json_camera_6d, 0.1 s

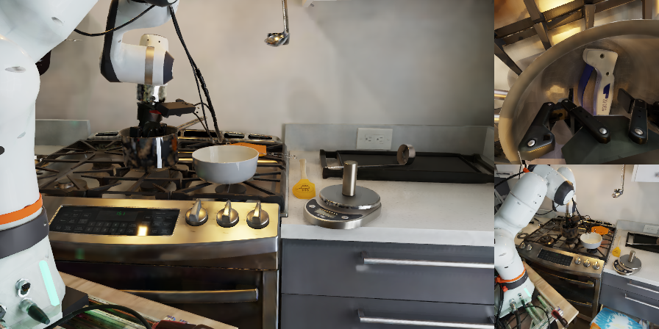R -293 -17 1214, -11 96 24, -40 18 -90, 76. Camera 414, -1 -95 -30
{"arm": {"position": [-0.293, -0.017, 1.214], "rotation": [0.911, 0.192, -0.364, -0.398, 0.181, -0.899], "gripper": 0.076}}

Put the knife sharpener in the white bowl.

{"arm": {"position": [-0.293, -0.017, 1.215], "rotation": [0.910, 0.192, -0.367, -0.401, 0.184, -0.897], "gripper": 0.076}}
